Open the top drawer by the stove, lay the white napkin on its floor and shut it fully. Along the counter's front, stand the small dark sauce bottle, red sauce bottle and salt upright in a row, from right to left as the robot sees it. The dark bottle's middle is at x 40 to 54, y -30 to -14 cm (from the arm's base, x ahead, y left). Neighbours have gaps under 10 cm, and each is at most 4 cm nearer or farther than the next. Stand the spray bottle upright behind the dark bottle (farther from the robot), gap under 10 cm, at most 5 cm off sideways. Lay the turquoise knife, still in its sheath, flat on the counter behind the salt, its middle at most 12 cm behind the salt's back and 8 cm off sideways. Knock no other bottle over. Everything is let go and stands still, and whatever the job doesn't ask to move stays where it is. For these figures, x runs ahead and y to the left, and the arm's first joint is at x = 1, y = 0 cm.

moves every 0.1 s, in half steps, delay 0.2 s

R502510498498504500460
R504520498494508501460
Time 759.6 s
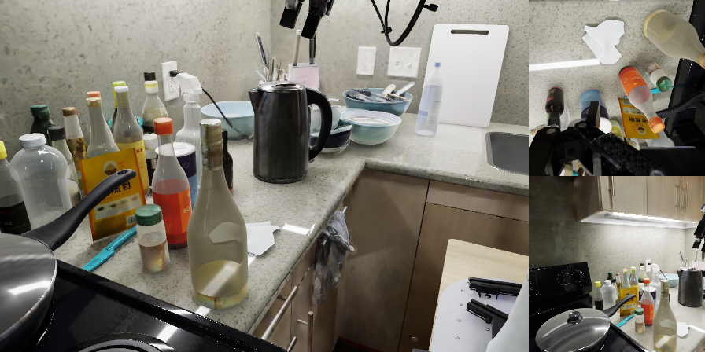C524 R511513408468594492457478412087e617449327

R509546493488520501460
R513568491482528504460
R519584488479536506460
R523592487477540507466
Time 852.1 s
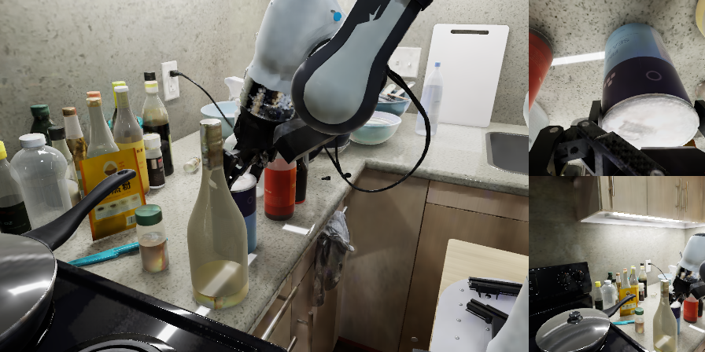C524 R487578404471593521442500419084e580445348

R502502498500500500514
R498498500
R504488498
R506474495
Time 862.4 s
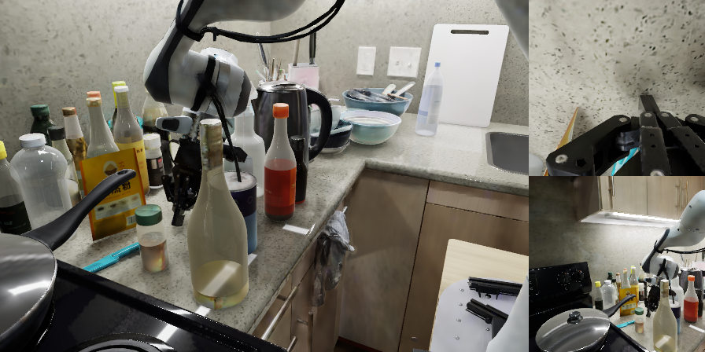C524 R455603418475591467582503443000e532474364

R517506508497496494500
R515502506497496494500
R515500504498496496500
R514500500500496496500
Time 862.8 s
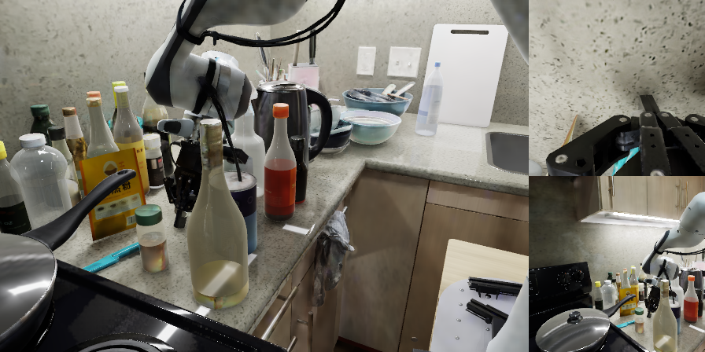C524 R456604419475591467582502443000e532475364

R514500500500496496500
R514500500499496494500
R514500500499496494500
R512500501
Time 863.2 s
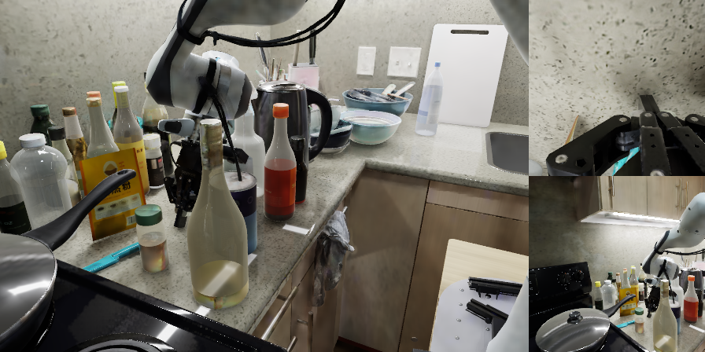C524 R456604420475591467583502444000e532476365

R506500501
hold
hold
hold
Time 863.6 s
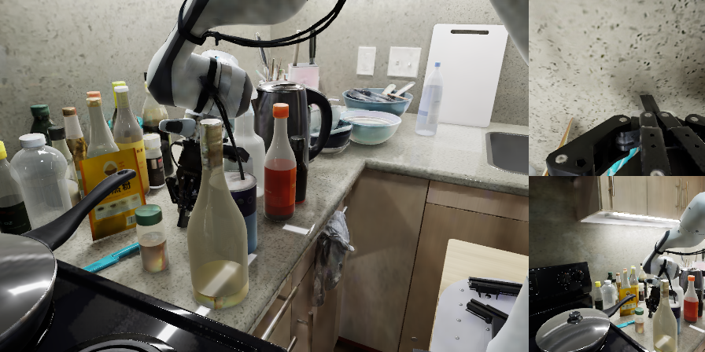C524 R458604420478592467584501445000e532475365

hold
R493488493500502500539
R488476485500502500539
R472466465496506502540
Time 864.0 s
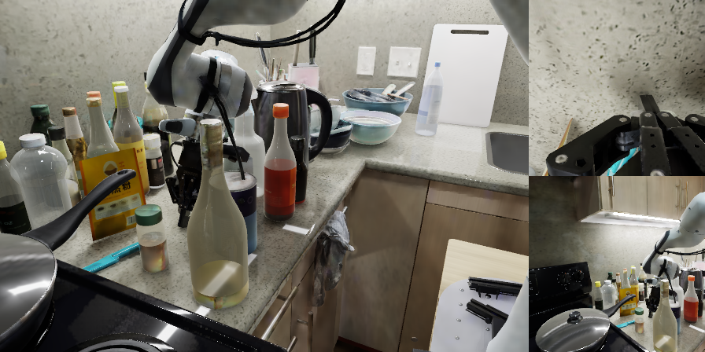C524 R458604420478592466584500445001e532476365

R462460448494508505531
R466462449495508507522
R464466446493510509513
R468472447491512511500
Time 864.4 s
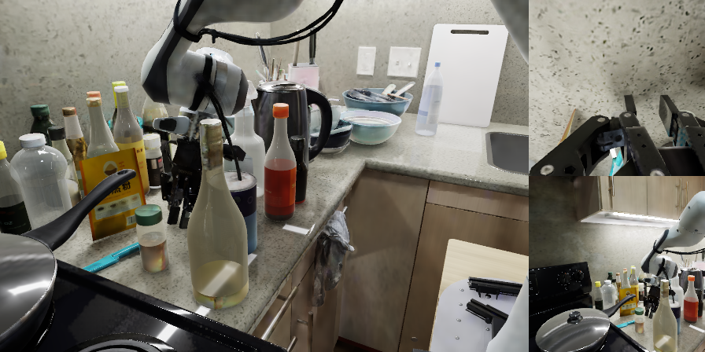C524 R455603417478591466582499443034e532475364

R470476449491514511500
R477480452493514511500
R481480458495512511500
R486480467497510508500
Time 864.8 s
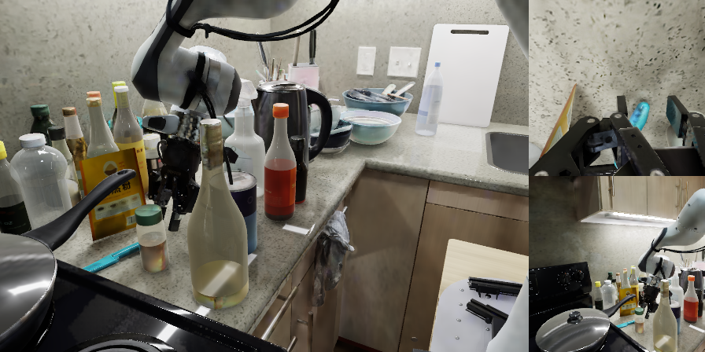C524 R450601412475590464580498441042e532474362

R489480471497510508500
R487480471497510508500
R487482469497510508500
R484482468499510508500
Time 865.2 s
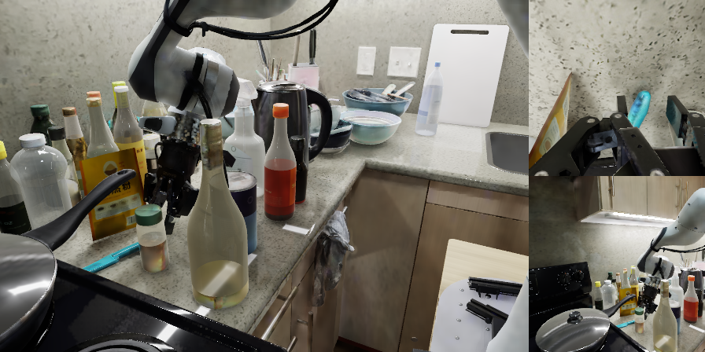C524 R448600409473589462579498439042e532474362

R487482469499510508500
R491482475499508508500
R494482479501508508500
R496482484501506508500
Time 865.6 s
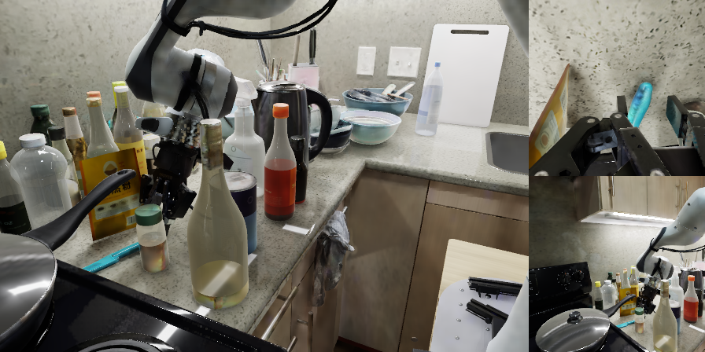C524 R447600407472588461578497437042e532474362

R498484484501506508500
R498484484501506508500
R498484484501506508500
R500486486501504506500
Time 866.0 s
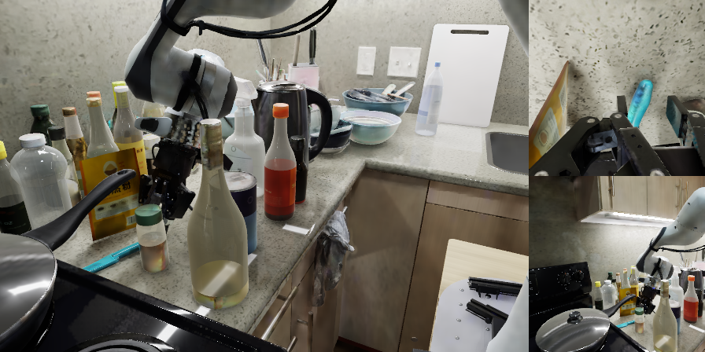C524 R446600406471587461577498436042e532474361

R503490488
R505494493
R504500498
hold
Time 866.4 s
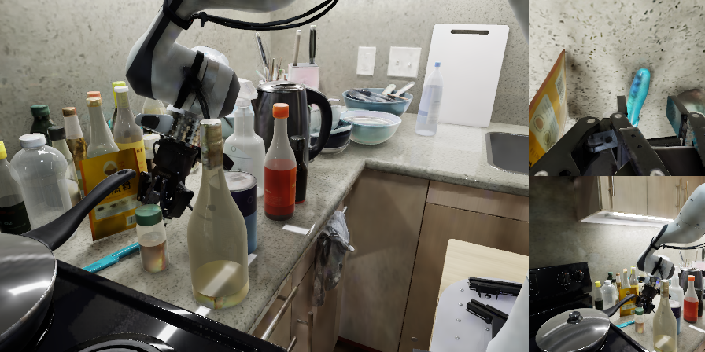C524 R446598404467587462575500434042e534471360

R498504502
R496504502
R496504504
R496504504
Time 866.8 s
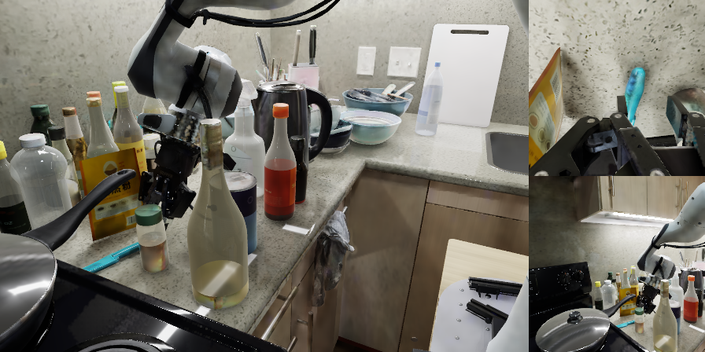C524 R446598404467586462576500435042e534471360

R496504504
R496504504
R496504504
R496504504
R496504504
R496504504
R496504502
R496504502
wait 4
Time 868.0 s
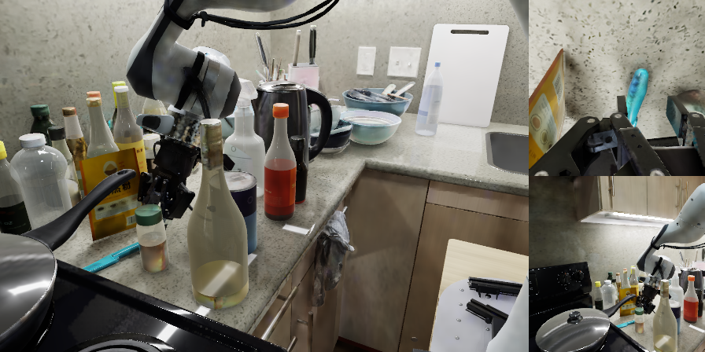C524 R446598405467587462576500435042e534471360

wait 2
R496506496502502498500
R489514495
R489514495
R487520495
R487520495502504498500
R487522495
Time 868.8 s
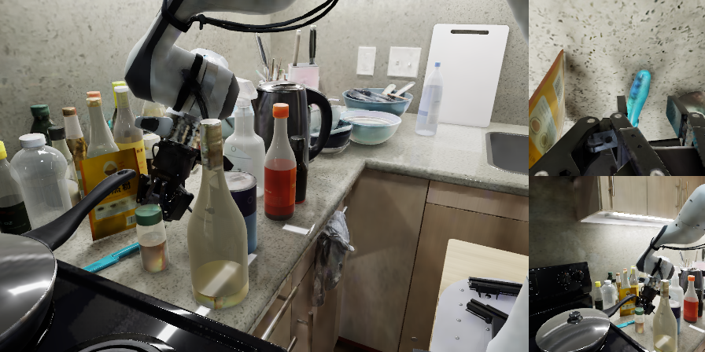C524 R445599404468587462576500435042e533472360

R487518495
R489518495
R489518495
R489518495
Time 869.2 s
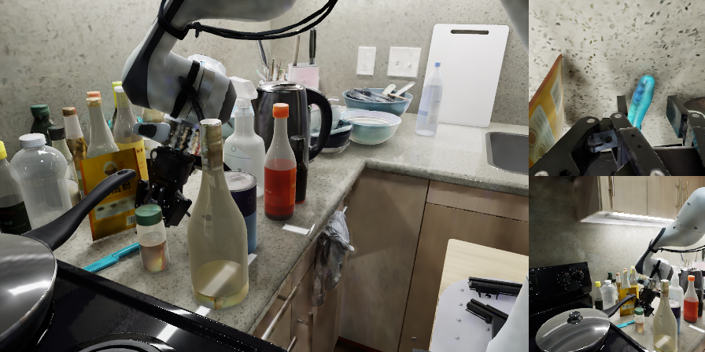C524 R444602404468587463576500435042e531474360

R491514495
R492510497
R494504499
R494502499
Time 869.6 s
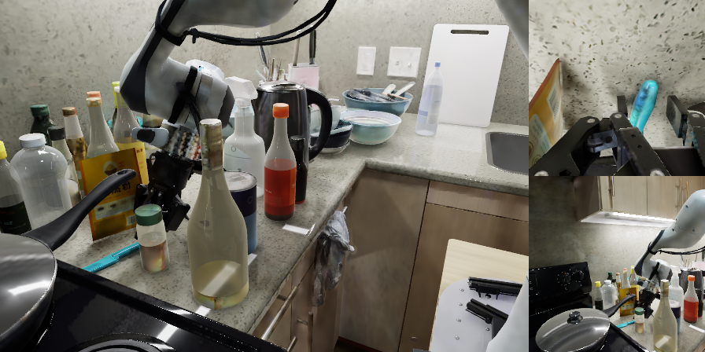C524 R444604403468587463575500434042e530475360

R494502499
R496502498
R496502498
hold
hold
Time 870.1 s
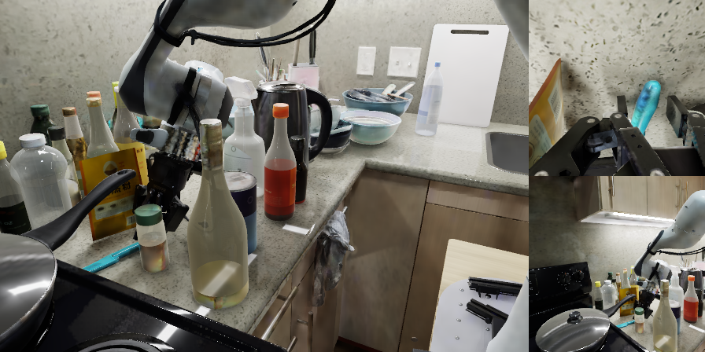C524 R443604403468587463575500434042e530475360

hold
hold
hold
hold
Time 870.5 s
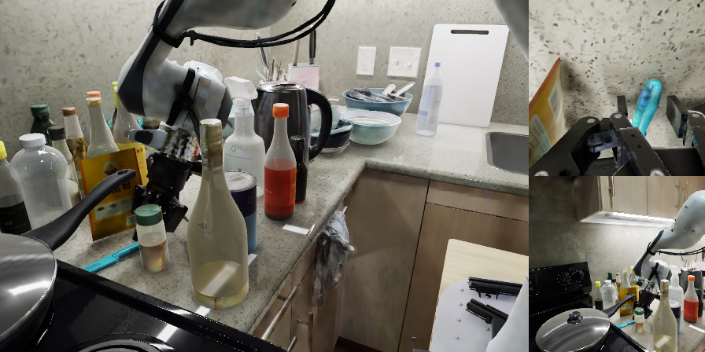C524 R443605403468587464575500434042e530475360

R502500500502500500460
R502500500502500500460
R502500498500500500460
R504502498500500498469
R504502498500500498479
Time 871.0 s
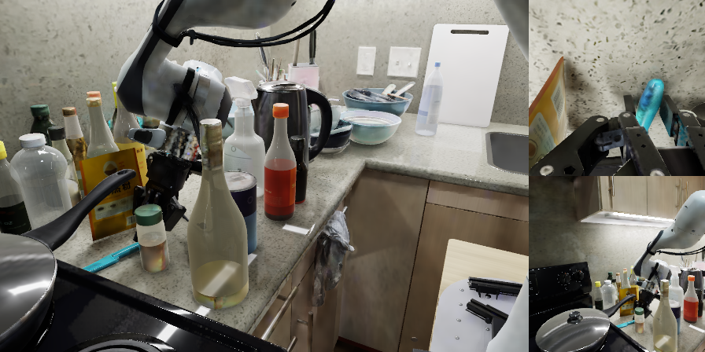C524 R442604403467587464575501433025e530475360

R506502497500500498480
R506502497500500498480
R506502497500500498480
R506502497
R506502497
R506502497
R506502497
R511492505500496500490
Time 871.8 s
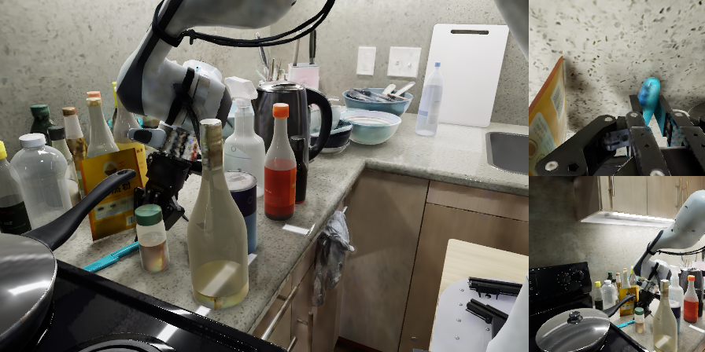C524 R442604403467587464574500433020e530475360

R515482512
R534478531502490498490
R552474549504484498490
R547474543502486498490
R545476545500484500490
R543478540500484502490
R538478538500484502490
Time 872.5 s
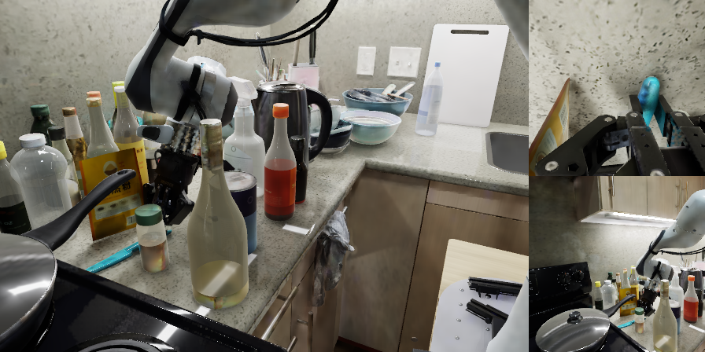C524 R448604409471589465577500436020e531475361

R532478533498486502490
R527480529498486502490
R521484526498488502490
R517486524500488502490
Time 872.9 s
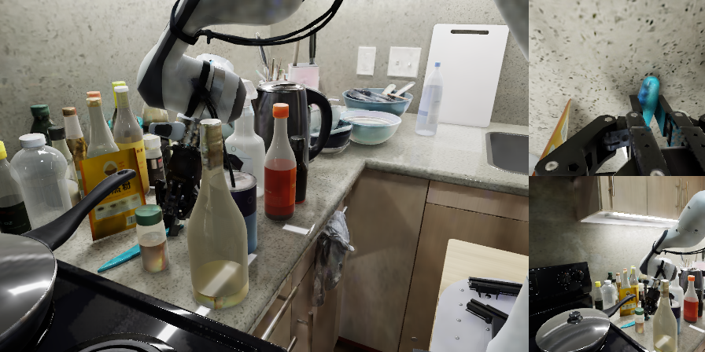C524 R453604414474590465580500439020e532475363

R512486521498490502490
R512490519498490502490
R512496521500490502490
R513500523500490500490
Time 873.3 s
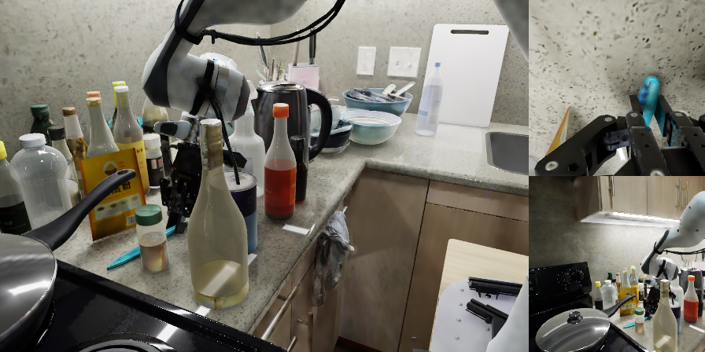C524 R455604415475590465581500441020e532475364

R513500523500492500490
R510500521500492500490
R508500519498492500490
R508500517498492500490
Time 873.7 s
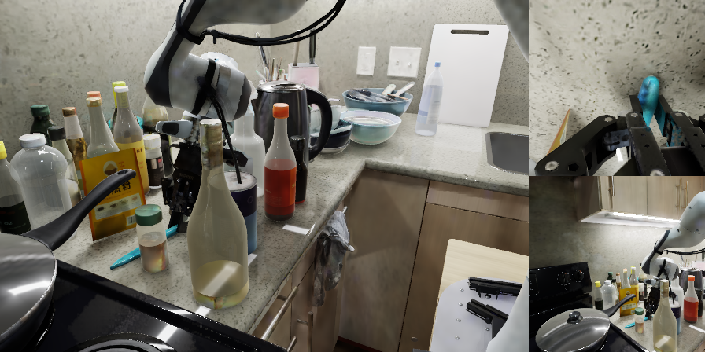C524 R456604416475590465581500442020e532475364

R508500517498494500490
R506500515498494502490
R506500513
R503500510
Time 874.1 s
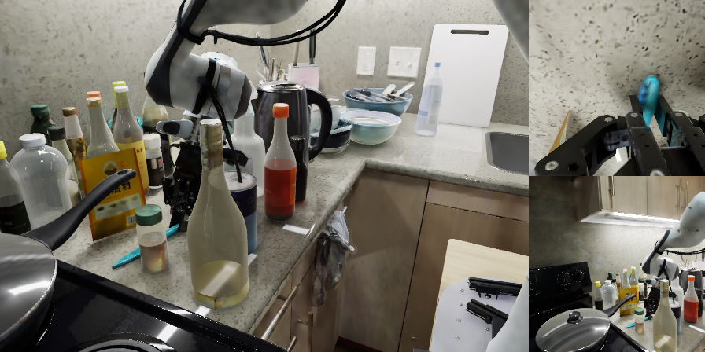C524 R456604417476590465582500443020e532475365

R498500504
R496500498
R496500496
R495500494
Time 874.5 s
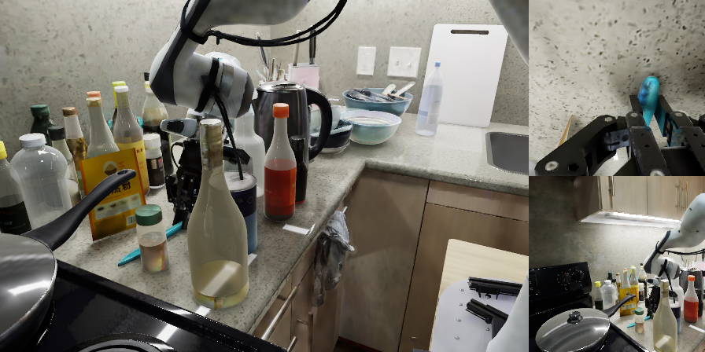C524 R457604419476590464583500444020e533476366

R495500494
R495500494500500500519
R496500496500500500519
R498500496500500500519
R500500500500500500512
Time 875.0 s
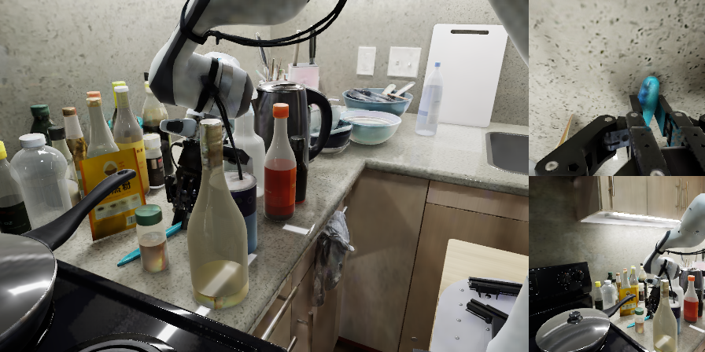C524 R457604419476590463583500445023e533476366

hold
hold
hold
hold
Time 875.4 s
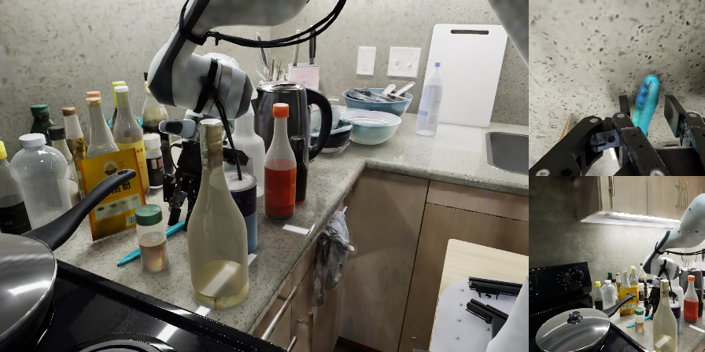C524 R457605418476590463583500445038e532476366

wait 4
R500484500
R498470498
R497438494502502500506
R499406490502502498506
R504368483504502498500
R510340479504504496500
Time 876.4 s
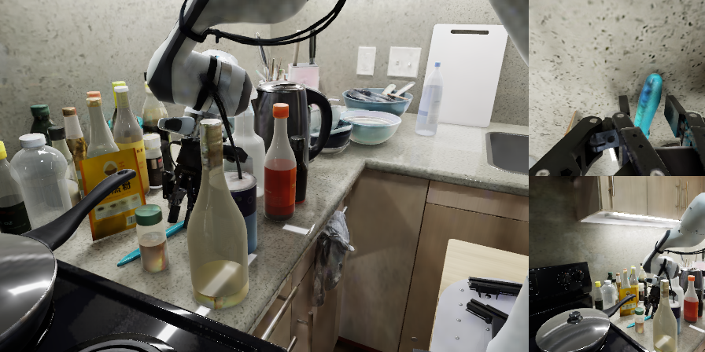C524 R456602419476590464584501446042e533475366

R517328472505504493526
R526328465505504493526
R530350462505504493524
R534370460503504494514
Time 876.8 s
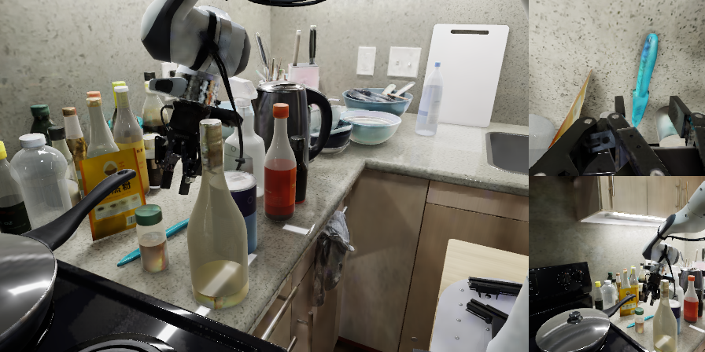C524 R455582421478592468584502446051e540467362

R532406462501504494506
R529432467499504494500
R523462469498504496500
R519480474
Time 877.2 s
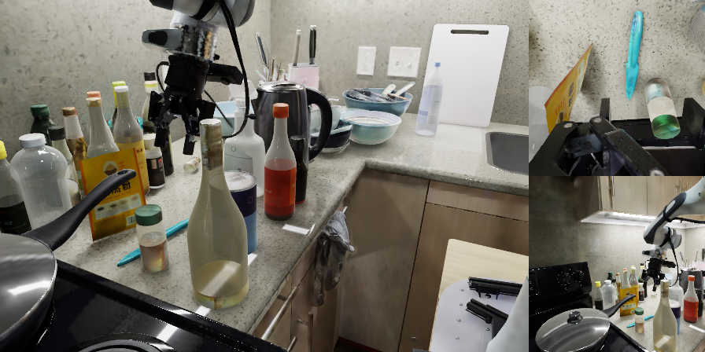C524 R457563419480594472584502446070e548459357

R517490474
R515494476
R513492476
R513490476
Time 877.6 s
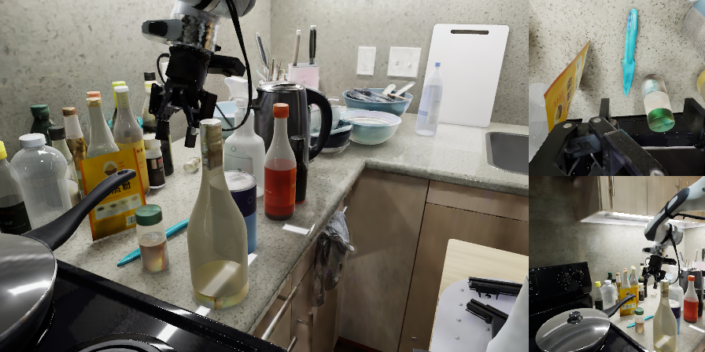C524 R458561419480594473584502445070e550457356

R512488479
R508490483
R505492491
R504498498
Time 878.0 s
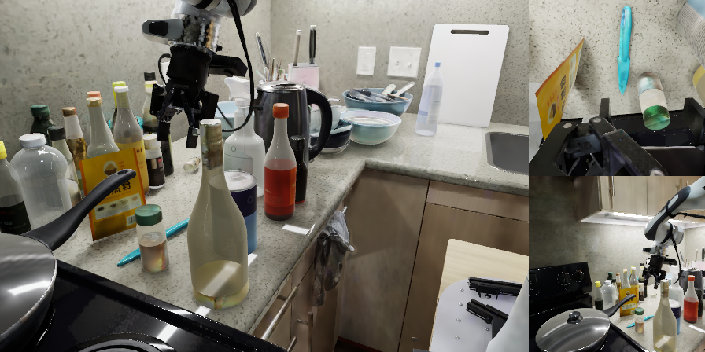C524 R459560416481594472583500445070e551456355

hold
R498504502
R496502502
R496502502
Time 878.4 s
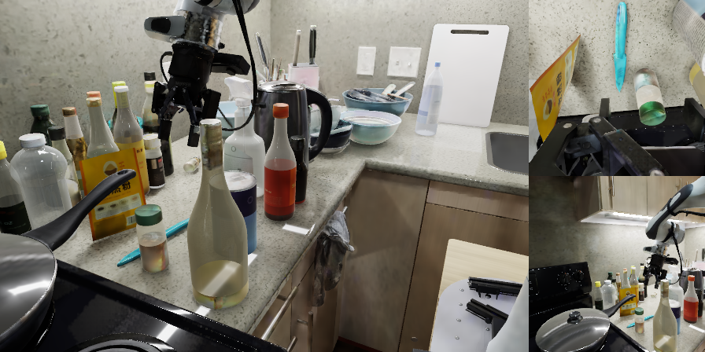C524 R460559415481594471583500444070e552455354

R496502502
R496502504
R496502504
R496502504
R496502504
R496502504
R496502504
R496502504
R496502502
R496502502
R496502502
R498502502
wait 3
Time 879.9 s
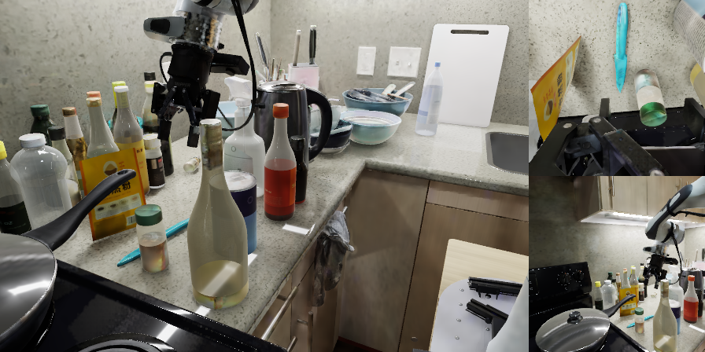C524 R460559416481594472583500444070e551456354

hold
hold
hold
hold
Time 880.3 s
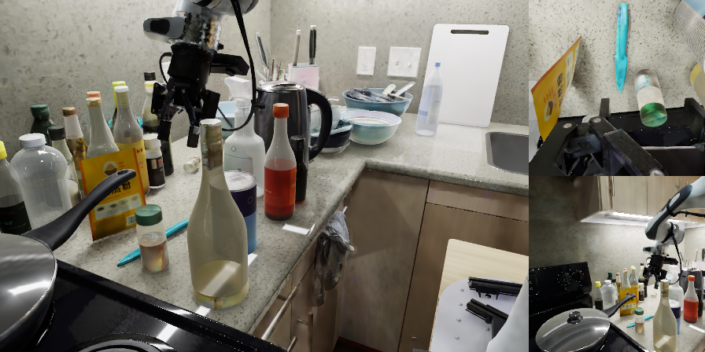C524 R459560416481594472583500444070e551456355

hold
hold
hold
hold
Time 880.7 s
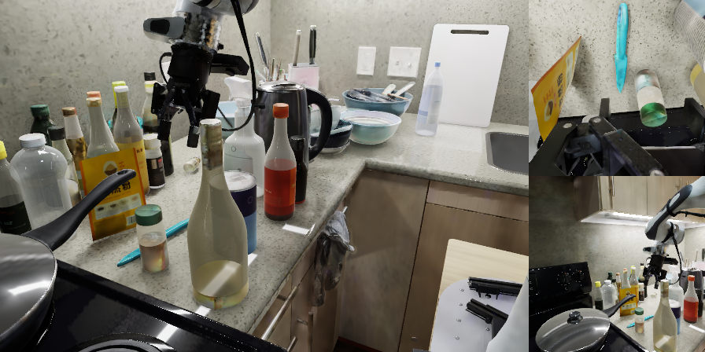C524 R459560416481594472583500444070e551456355

hold
hold
hold
hold
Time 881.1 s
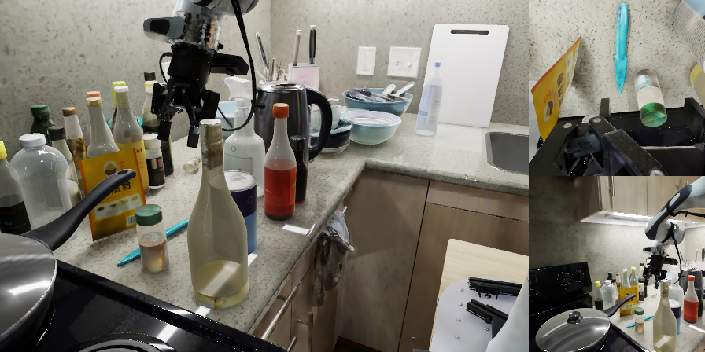C524 R459560416481594472583500444070e551456355

done
